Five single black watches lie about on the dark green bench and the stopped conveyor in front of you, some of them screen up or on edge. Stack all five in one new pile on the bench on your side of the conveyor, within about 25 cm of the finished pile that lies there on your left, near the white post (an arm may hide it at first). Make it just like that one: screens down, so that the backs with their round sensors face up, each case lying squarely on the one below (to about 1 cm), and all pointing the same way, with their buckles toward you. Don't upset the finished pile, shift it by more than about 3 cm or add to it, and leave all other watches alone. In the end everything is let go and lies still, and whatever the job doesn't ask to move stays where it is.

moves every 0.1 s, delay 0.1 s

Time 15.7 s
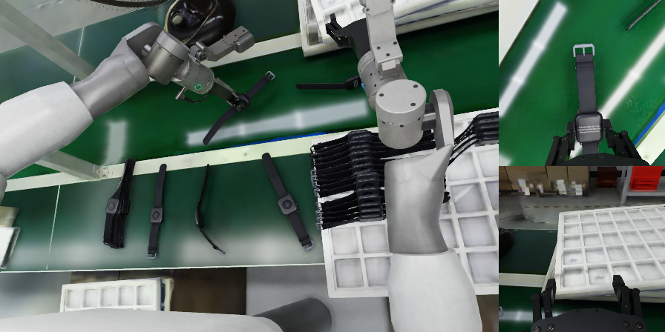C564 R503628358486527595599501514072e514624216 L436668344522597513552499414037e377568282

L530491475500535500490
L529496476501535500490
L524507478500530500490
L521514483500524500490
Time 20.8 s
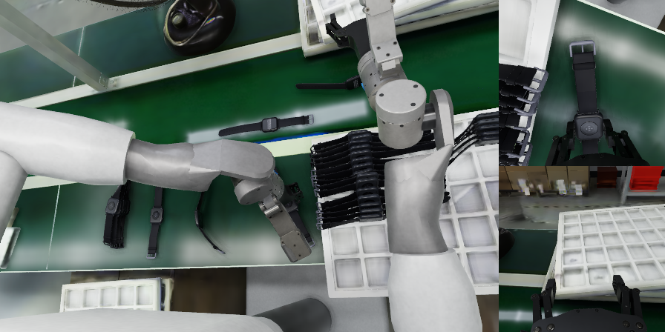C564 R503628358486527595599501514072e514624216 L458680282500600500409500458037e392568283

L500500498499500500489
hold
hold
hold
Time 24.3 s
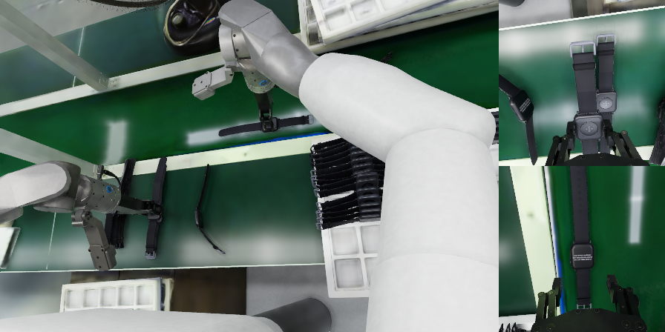C564 R451671334486599500500500600058e511587276 L377669280501600501400501503037e324553241

R497525499 L480521499e495517488
R498523498 L484520498e496519490
R500518498e493501500 L491518497
R500512499e496498502 L497513498
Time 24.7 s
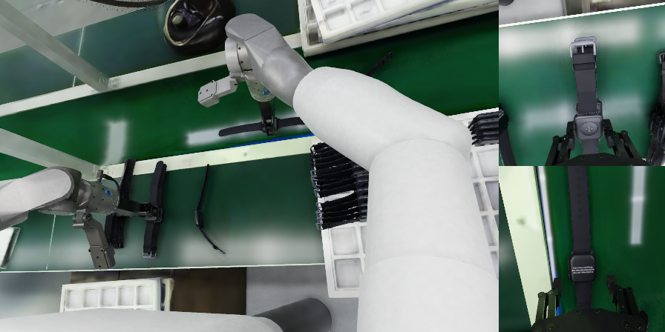C564 R450680333486599500500500600058e508589275 L372676279500600500400500502037e323557240

R503508501 L499509499
R501503501501500499467 L500505499500500501522e500508498
R500500500500500500467 L500503499500500501522e499508496
R500500499500500500479 L500501499500500500516
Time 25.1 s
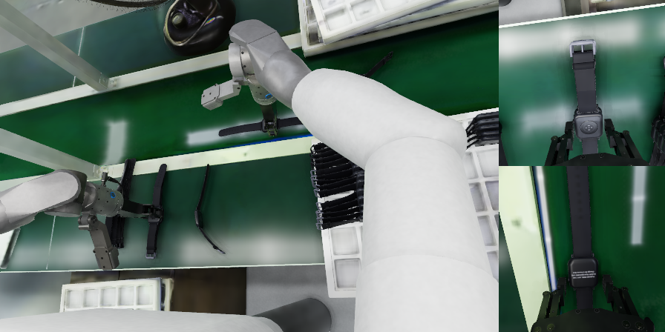C564 R450681333486599500500500600037e507588275 L372677279500600500400500503055e323559240

R500500500500500500489
R500500500500501500489
R501500500500501500489
hold
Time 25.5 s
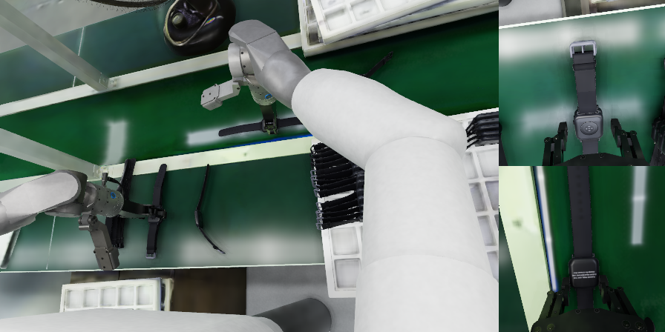C564 R450680333486599500501500600037e508588275 L372677279500600500400500503057e323559239

hold
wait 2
R500490500
R500480500
R498465495500507507490
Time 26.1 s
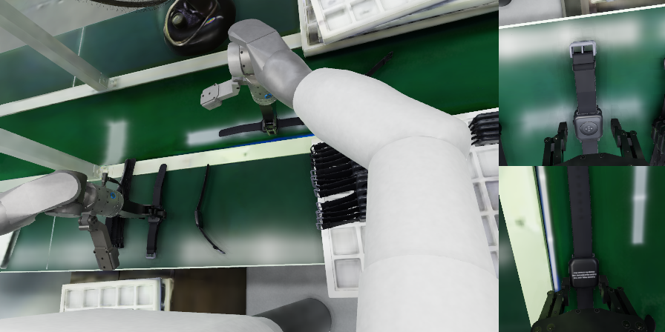C564 R450677333486599500501500600037e512589274 L372677279500600500400500503057e323559239

R498457489499515513490
R500461481497522520490 L501490500
R497468474495526525490 L501480500
R499476470491528527490 L515468507500500490500
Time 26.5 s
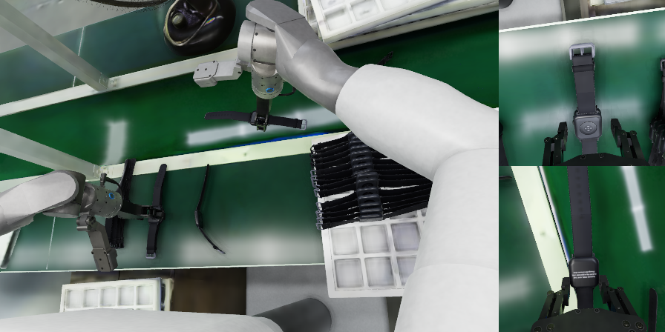C564 R449661327461592504530508595037e527594265 L372674278499600500400499503057e322559236

R499478469488527527490 L528462511501500480500
R500480470485525528490e518537441 L540462517502498471500
R499479470484524528490e509534439 L549464518501498465500
R502481471482522527490 L550467519501498464500
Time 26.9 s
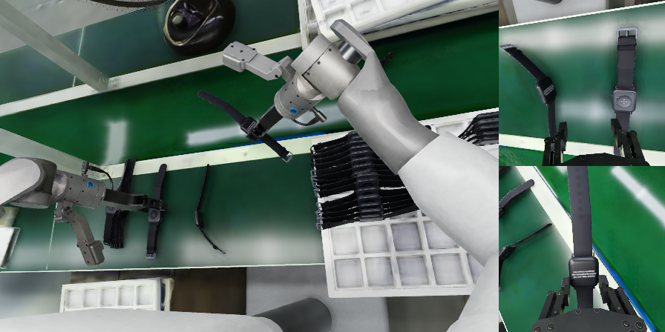C564 R448650314427568509552547571037e535610240 L392657284545589500411545502057e320557231

R500480470480520528490 L550469518500499463500
R499479471477517529490 L551471516499499463500
R498478471476515529490 L550472516499499463500e508518522
R499478473475513529490e496507458 L551472515499500463500e512525528
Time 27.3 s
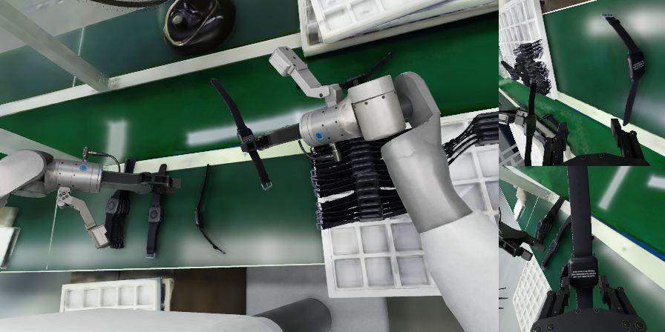C564 R447641304409540511541581542037e533617222 L411645290582557501443582502057e322560235

R500481472474510529490 L551473514498499462500
R502486476477507524490 L545477512499500467500
R501489479480504520490 L539483510499500473500
R500491484486502515490e510495489 L529488508499500481500
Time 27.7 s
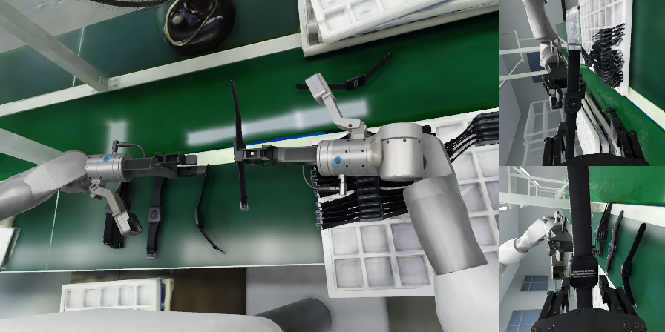C564 R447632293401505513506600507037e533618209 L431633296600509500491600500057e329571247

R500497488490500510490e511494494 L520492505499500486500
R500500494495500504490 L509496504500500493500
L503500502
hold
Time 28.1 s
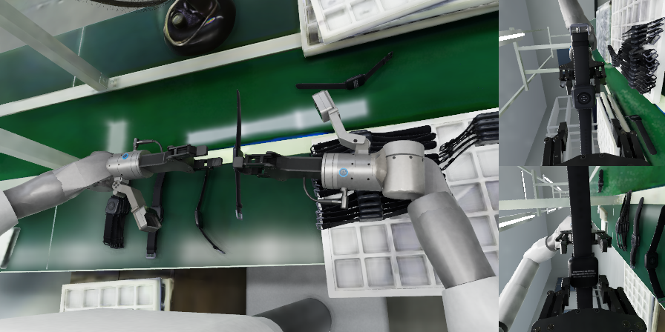C564 R447631291401500513500600500037e535617207 L435631297600501500499600500057e333576251

hold
hold
L507499499
L514498497
L522497496
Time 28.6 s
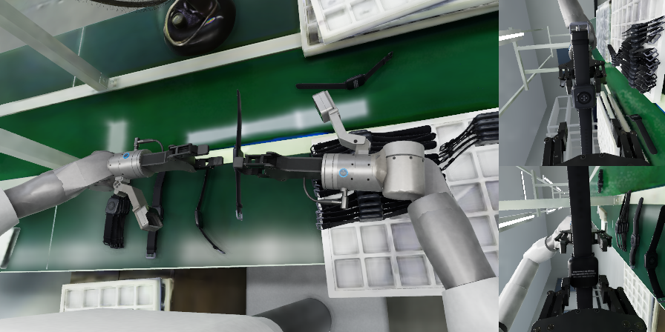C564 R447631291401500514500600501037e535617207 L439631296600501500499600500057e334577252

L525498496
L522498496
L518499497
L512499499
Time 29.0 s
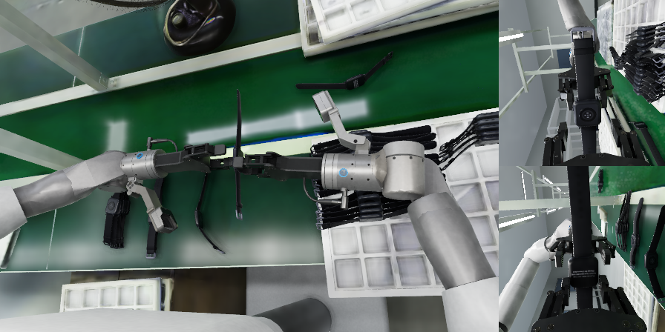C564 R447631291401500514500600501037e535617207 L446631295600500500500600500057e336578254

L509499500
L504500500500500500468
L501500500500500500468
L499501500500499500478
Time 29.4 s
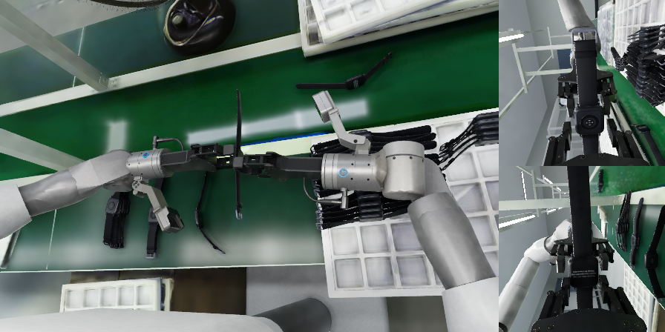C564 R447631291401500514500600501037e535617207 L448630295600500500500600500037e336578254

L499500500500500500489
L500500500500500500489
L500500500500500500489
hold
R500501500500500500521
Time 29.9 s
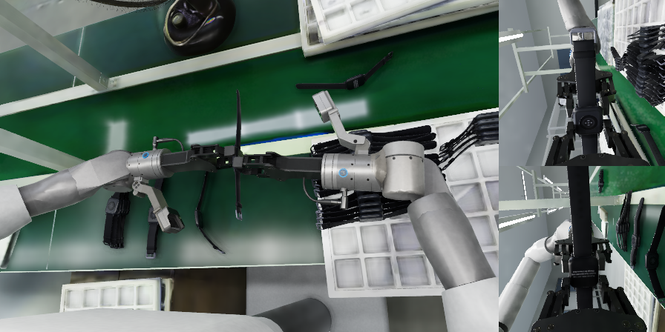C564 R447631291401500514500600501039e535617207 L448630295600500500500600500037e336578254

R501501500500500500522
R502501500500500500517e516492506
R503501499e522489508
R514503497 L490501500
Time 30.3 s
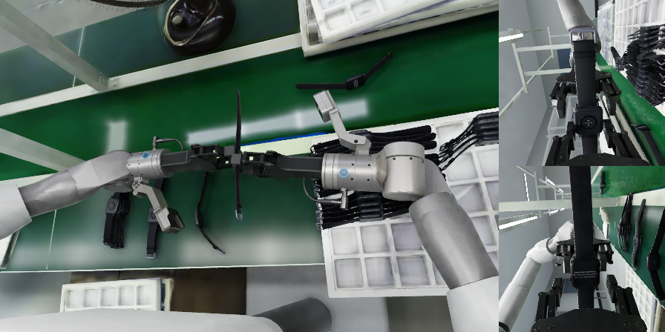C564 R448631291401499514500600501057e539615208 L448630295600500500500600501037e335578253

R523502497500499498500 L480501499
R533510508509499488500e533476512 L465509498500500510490
R539516518518498479500e540469521 L457515496500500519490
R537518528526494472500 L450519493501499529490
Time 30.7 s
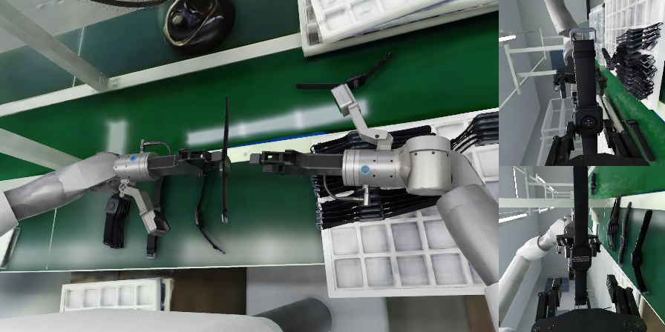C564 R461636296402518513520596518057e550606215 L433636293598520500480598500037e329571246

R530518534529492470500 L449524490501500535490
R527517538529488470500 L449522490501500537490
R527518538527485469500e514473543 L451522490501501537490
R528517539525483469500e509472547 L452521489501501537490
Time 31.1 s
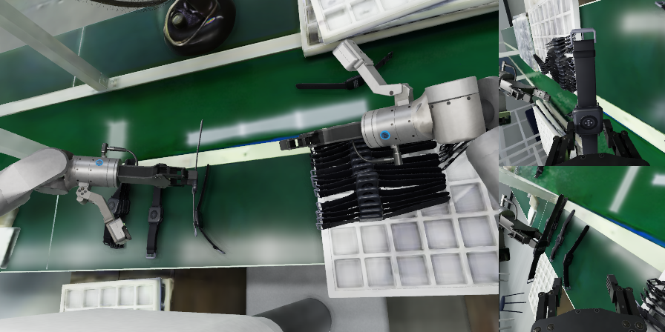C564 R473645310417555510549564559057e557596230 L411649289573569500431573500037e322561236

R528517539524480469500 L452522489501501537490
R527517539522477470500 L452523488501501537490e498498493
R527516539520475471500 L452524489501501537490e501502502
R526516539516472471500 L460521489500501531490
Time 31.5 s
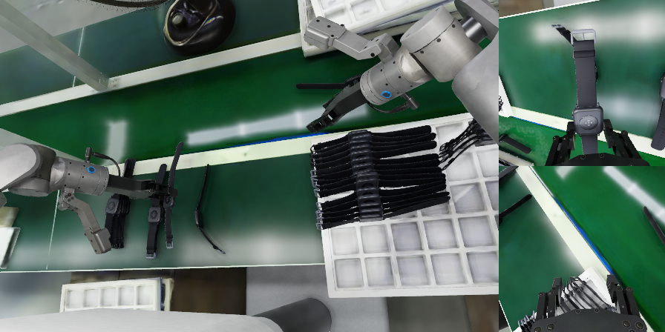C564 R483653322441580508545525586057e555588246 L392658285531595501405531501037e321558233

R526516539513471471500 L467518489499502527490
R526516540510469471500 L476514491499501520490
R527517539508468471500 L485510494500501513490
R524514535505472475500 L493505496500501506490
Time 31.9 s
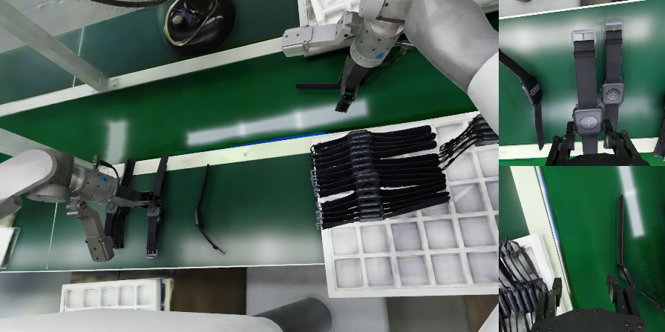C564 R494661337476597503506498600057e545580264 L381664282502600500400502502037e323559237

R521512529501476479500 L498502498
R516509521500483485500e465485525
R511506515500488489500e473487518
R509502509500494493500
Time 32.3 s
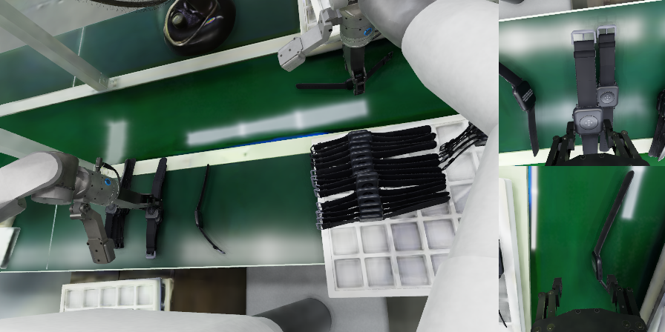C564 R501666346498600500478499598057e532575275 L380664282500600500400500502037e323560238

R503500503
R502500500
R502500500
R502500500
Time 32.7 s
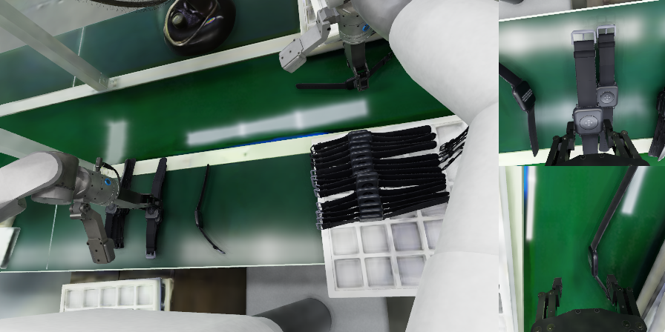C564 R501666347500600500477500597057e529574277 L380664282500600500400500502037e323560238

R502500500
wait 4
L495505500
L489510500
L483516499
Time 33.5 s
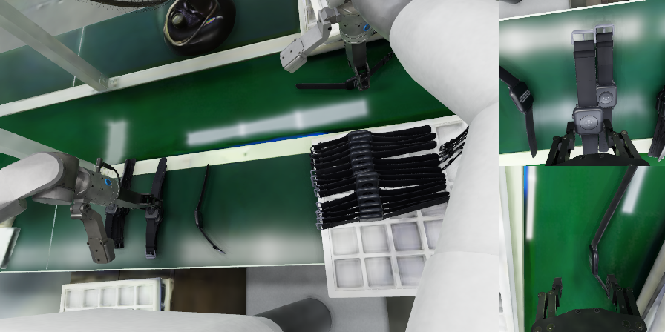C564 R501666347500600500477500597057e529574277 L378667282500600501400500503037e323560238

L480519499
L484519498
L490518498
L497513499
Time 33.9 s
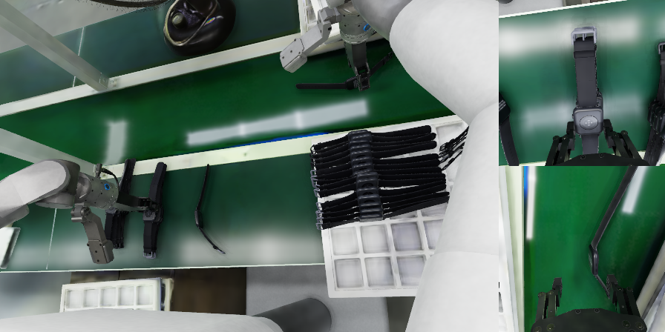C564 R501666347500600500477500597057e529574277 L372674282500600500400500503037e323561237

L500508499
L501504500500500500522
L500502500500500500522
L500500500500500500516
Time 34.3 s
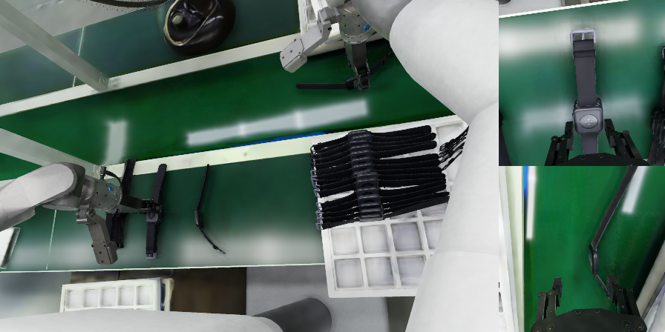C564 R501666347500600500477500597057e529574277 L372675282500600500400500503055e323562238

hold
hold
hold
L502489500
L503478500
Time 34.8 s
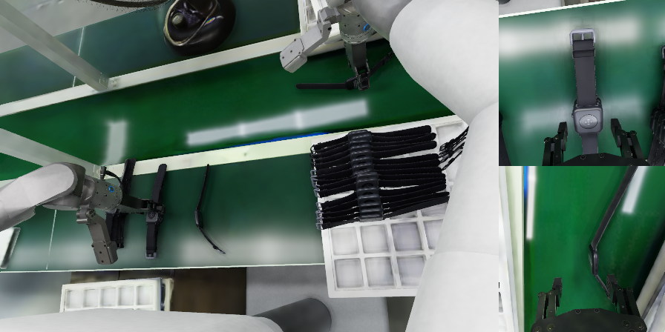C564 R501666347500600500477500597057e529574277 L372673281499600499400499503057e323562238

L523474501501495500485
L542477499501492500485
L561487496501491499470
L568495495501489499478
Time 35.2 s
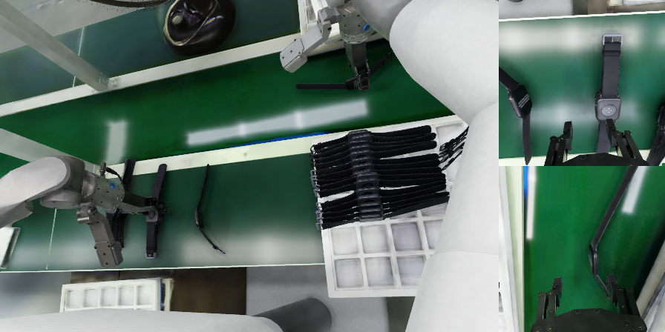C564 R501666347500600500477500597057e529574277 L390666280499600500401499488030e327563246

L564500492500491499474
L556501493500493499485
L540501495500495499488
L528501496500497500495
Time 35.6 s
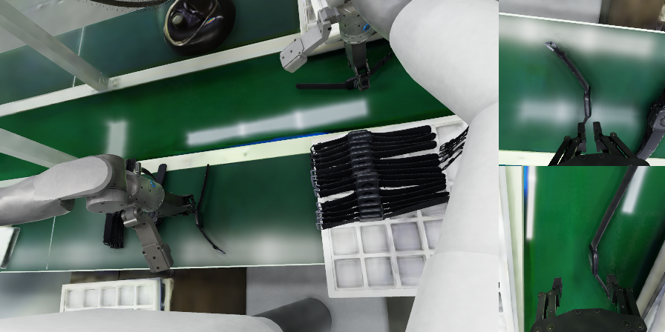C564 R501666347500600500477500597057e529574277 L409667277500600500402500478006e336567258

L513500499
L505500500e505496506
Le501495503
L500499502
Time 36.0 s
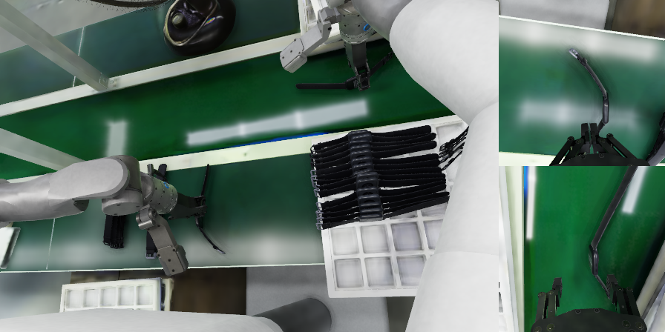C564 R501666347500600500477500597057e529574277 L411667277499600500403499478003e339569261

hold
hold
R498506501 L500506500
R497513502500501500500 L500513499
R496523500 L499522497
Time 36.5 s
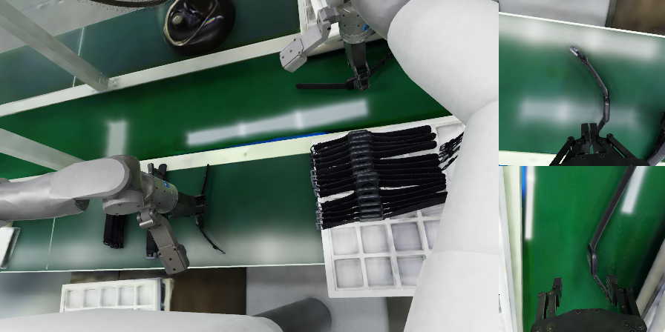C564 R501669348500600501478499597057e527575277 L411670277500600501403500477003e340569262

R497529499499502500500 L499527496e507504506
R499522493 L493520495e503499503
R502514488 L487511496
R504506485 L485504498
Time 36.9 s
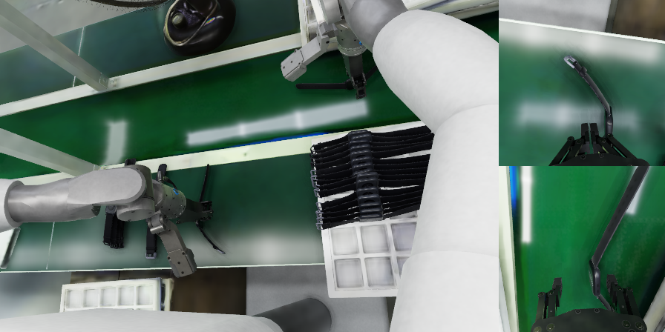C564 R500675346500600500479500598057e525578277 L409676276500600500403500477003e340570262

R505503483e522493494 L484502496
R504501483e522491495 L484500495
R506500484 L484500495
R504500484 L485500496
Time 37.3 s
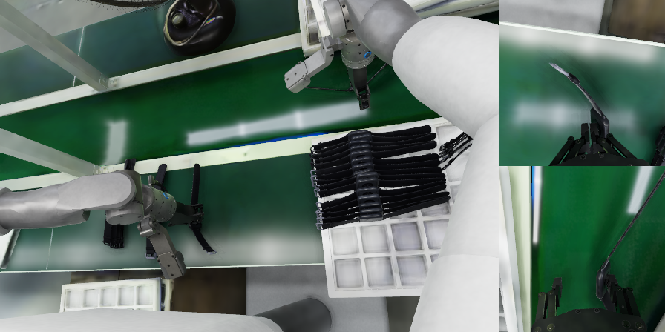C564 R501676339501600500479500598057e532576274 L403677275499600500403499477003e336568258

R504500484 L485500496
R502496490 L489496497500501499528
R501491497 L493493498500501499528
R496489510500505500500 L495486501500503500540e495487496
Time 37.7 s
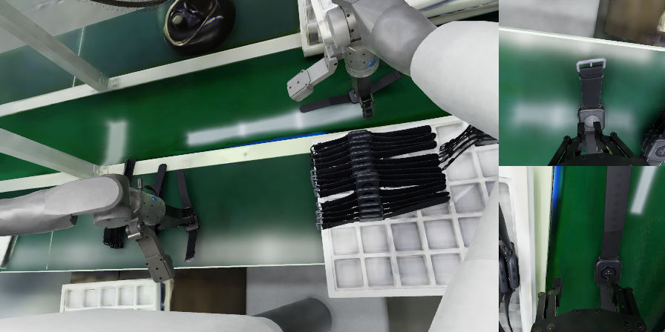C564 R502675336500600499479501598057e536575273 L398676274500600500402500478027e333566255

R492489520501509500500e483492512 L495482503500506500530e495485497
R490492519501507501500e481492512 L496484505500507500520
R495494516501505499500 L497488505500507500506
R499498508500503499500 L499494502500504500500
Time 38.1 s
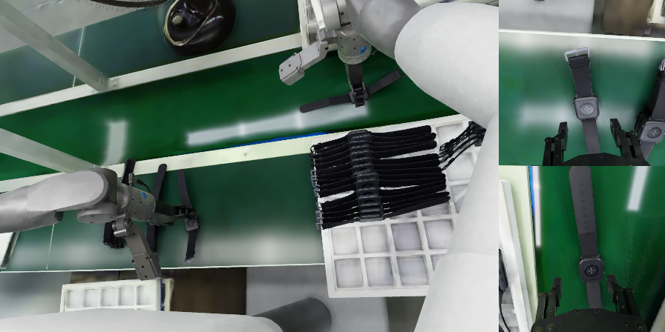C564 R499671343501600500488500599057e531573276 L397669275500600499401500488057e331562253

R498500503 L499498501
hold
hold
hold
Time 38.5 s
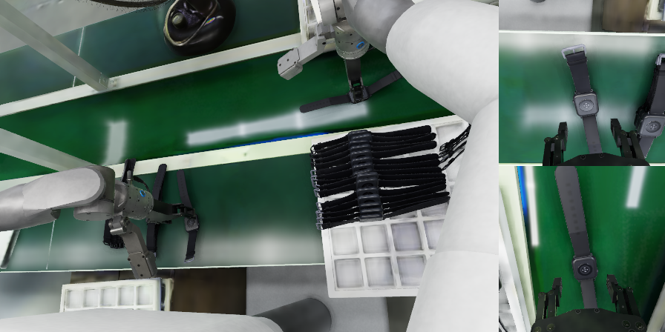C564 R499671343501600500489500599057e529573277 L397669275500600499401500488057e331562253

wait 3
R502509501500496501500 L501510498500495500500
R505517502500492501500 L502520496500491501500
R506522501500494500500 L502525494500492500500
R504522501500496499500 L502525495499494500500
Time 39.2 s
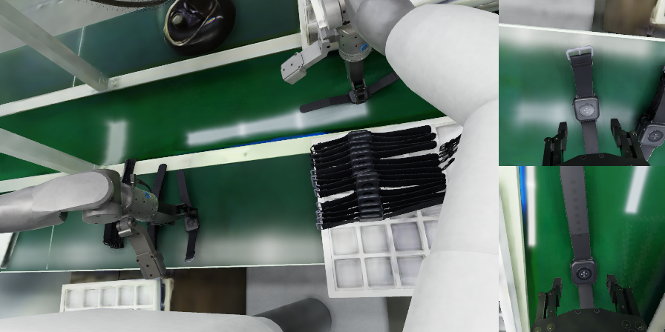C564 R500676344499600500482500598057e527575277 L397675275500600501402500479057e332564255

R502516500 L500519496499497500500
R501511499 L501513497
R501505500500500500467 L500506498500500500468
R501502500500500500467 L501502499500500500468
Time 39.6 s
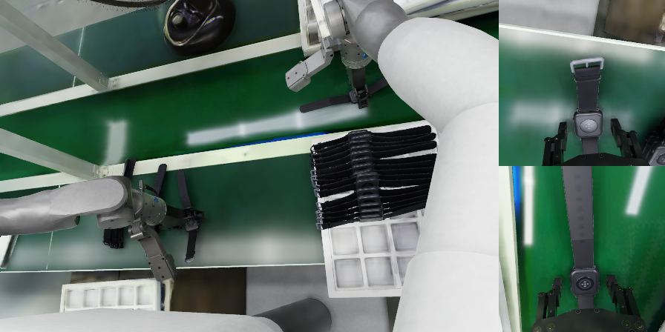C564 R501681344500600500480500598042e524577277 L397680274500600500403500477042e334567256

R501500500500500500478 L501500499500500500479
R500500500500500500489 L501500499499500500489
R500500500500500500489 L501501499499500500489
R500500500500500500489 L501501500500500500489
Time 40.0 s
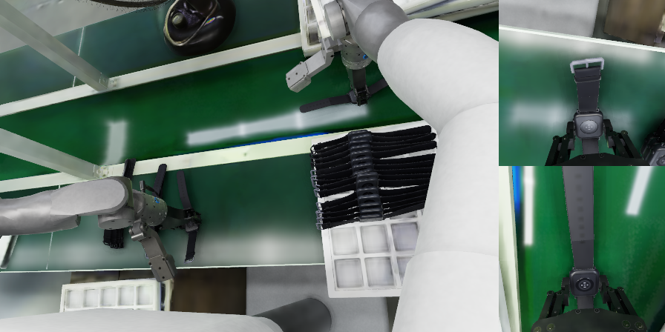C564 R501681344500600500480500598037e524578277 L397680274499600500403499477037e334567256

hold
hold
R500489500 L500490500
R500479500 L500480500
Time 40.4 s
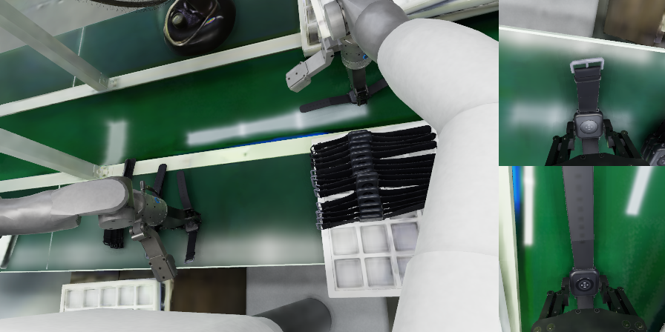C564 R500680343500600499479501598037e525576277 L397679273499600500403499477037e333565254

R485470500501503500490 L488468506500505499490
R470468496501505500490 L476463511500511499490
R449478490501505501490 L466467516501513500490
R441488488501506500490 L464474516502514500490
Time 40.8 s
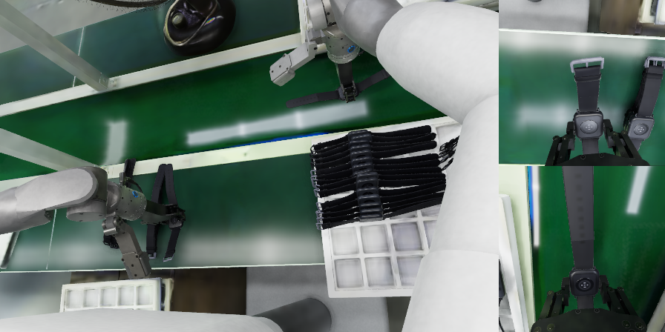C564 R488669341501600500488500599037e525573278 L387666277500600499400500494037e327559246

R433495484500506501490 L472483513501511500490
R432498484500507501490 L480489509500507500490
R443505486500506500490e466504506 L490495505500503500490
R451511488500505500490e467506504 L496498502
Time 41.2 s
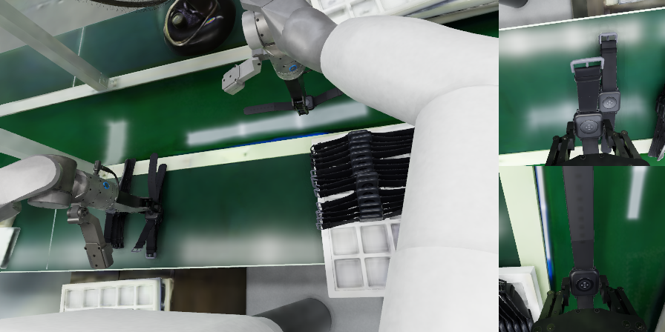C564 R464669335500600500496500600037e516574280 L380662280500600500400500502037e323556239

R476518495500503499490
R489523497
R499516499
R499506498
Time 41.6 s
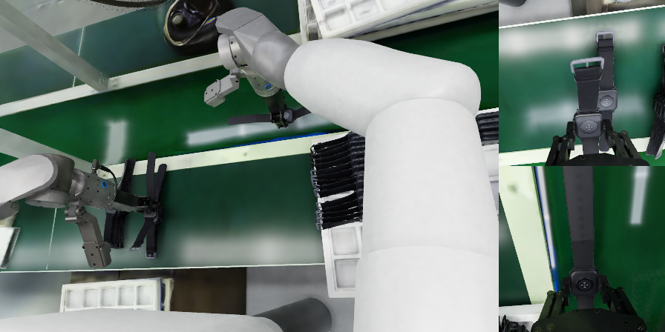C564 R458676334500600500499501600037e508577280 L380662280500600500400500502037e323555239

hold
hold
R500506500 L494504500
R500512500 L488509500
R500512500 L482516499
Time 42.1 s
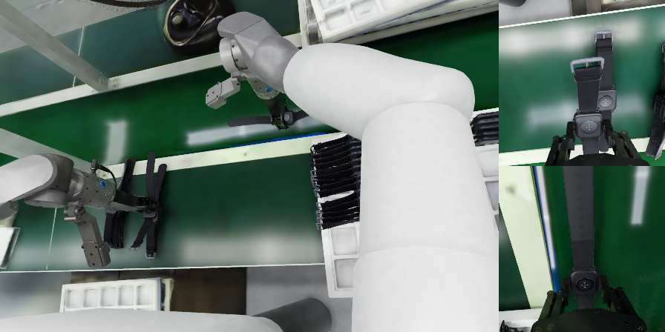C564 R458678334500600500499500600037e507579280 L378663280500600500400500503037e323556238

R500509500 L480520497
R500504500 L485519496
L491518497
L496513498
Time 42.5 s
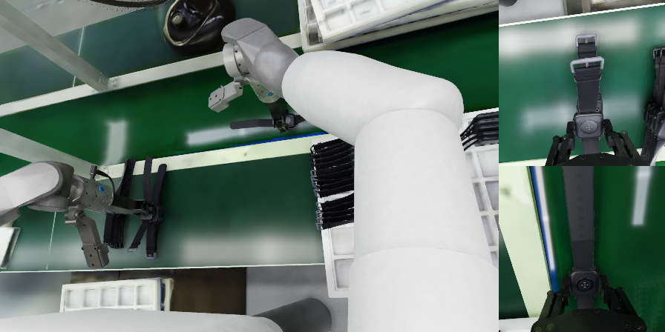C564 R458680334500600500499500600037e506580279 L373670280500600500400500502037e322557236

L498509498
R500500501501500500521 L500505499500500500522
R500500500501500500521 L500503499500500500522
R501500500500501500516 L500502499500500500516
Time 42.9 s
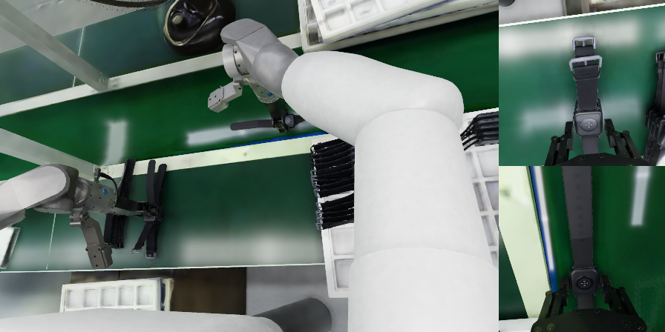C564 R458680334500600500499500600053e506580279 L372672280500600500400500502055e322558237

hold
hold
hold
hold
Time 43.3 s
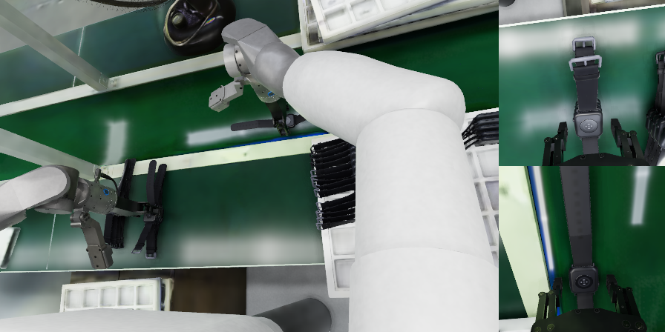C564 R458680334500600500500500600057e507579280 L372672280500600500400500502057e322557237

hold
R499489499 L500489500
R499478499 L501479500
R510463500 L517473513500492500500
R519454498 L531474523499484500500
R539457492 L545484533498479499500
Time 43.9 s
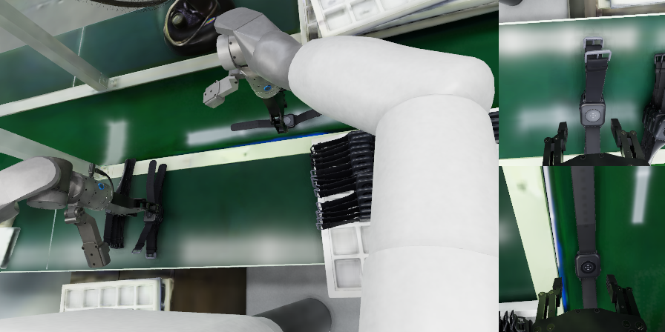C564 R463666331500600500500500600057e519573279 L381663284501600496401500485057e326557244

R552464486 L551495537497475499500
R563474482 L555502538497474499500
R564479480 L555504536496473499500
R565484479 L555504536496473498500
